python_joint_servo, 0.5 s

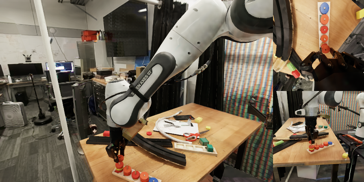R joints 7 19 10 -123 -5 143 4, 547 165 82, 0 0 -100, -27 96 0, 36. Camera 134 462 512, 68 -68 -25, -71 -70 -2
arm.servo_j([0.124, 0.331, 0.169, -2.151, -0.083, 2.493, 0.072])
arm.gripper.move(0.036)

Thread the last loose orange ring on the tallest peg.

arm.servo_j([0.121, 0.345, 0.171, -2.144, -0.087, 2.500, 0.073])
arm.gripper.move(0.000)
